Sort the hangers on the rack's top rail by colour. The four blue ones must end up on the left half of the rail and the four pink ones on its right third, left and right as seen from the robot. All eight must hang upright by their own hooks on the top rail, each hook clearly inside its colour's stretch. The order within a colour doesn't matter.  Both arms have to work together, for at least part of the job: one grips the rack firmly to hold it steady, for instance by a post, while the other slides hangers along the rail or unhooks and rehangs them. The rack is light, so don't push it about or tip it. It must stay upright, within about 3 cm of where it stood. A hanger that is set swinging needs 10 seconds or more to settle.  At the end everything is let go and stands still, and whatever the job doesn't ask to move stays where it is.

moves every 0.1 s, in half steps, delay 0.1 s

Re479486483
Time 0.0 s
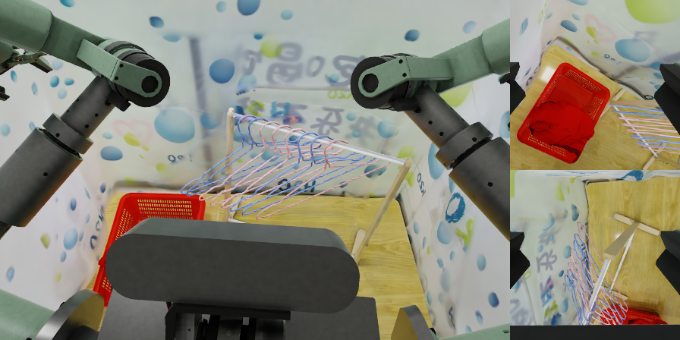C552 R609608372501595531495531405077e558583357 L401608385504583556583466544077e449584369

Re460468467 L502504498
Re455462459 L502504498
hold
hold
hold
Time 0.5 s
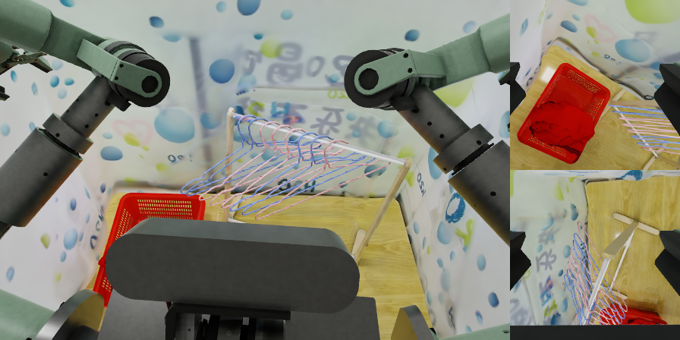C552 R609608372501595531494531405076e552578352 L401608385504583556583466544077e449584369

hold
hold
hold
hold
hold
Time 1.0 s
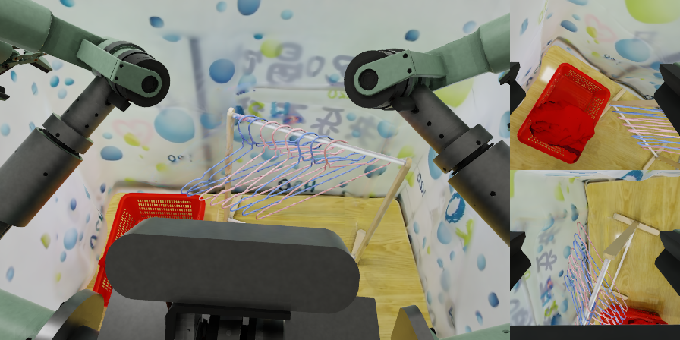C552 R610608372501595531494531405076e552579353 L401608385504583556583466544077e449585369

hold
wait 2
R498510504 L507510510500502502500
R495520510498500500500 L511518519500504504500
R493530515496500502500 L519538541503510510500
R491538517 L526556558505514514500e555580476
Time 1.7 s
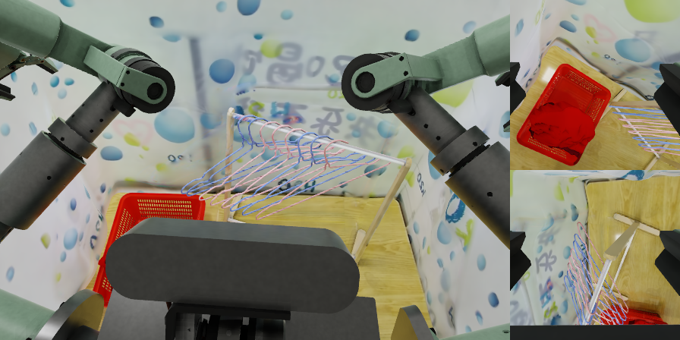C552 R609611374501595530494530405076e551582353 L404612390503582557585468541077e452594368

R491540517496498502500 L535572572505518518500e543618481
R491538515494498502500 L541580581505520520500
R489538515494500502467 L545588579505524520460
R489540517496500502467 L549592575505528520460
R489540515494500502475 L564592558503536520460
